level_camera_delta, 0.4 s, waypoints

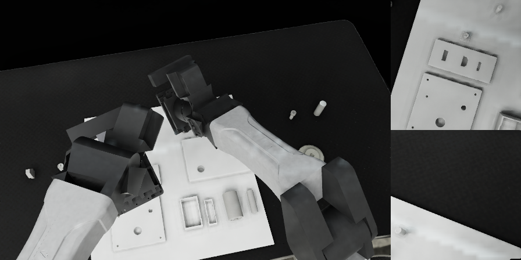R -36 715 393, -37 74 57, 84 0 55, 31. L -107 604 166, -16 94 30, 88 0 47, 43. Camera 763, 0 89 46, 100 0 0

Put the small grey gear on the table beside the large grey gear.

R507517489496500498501 L500501500500501500499
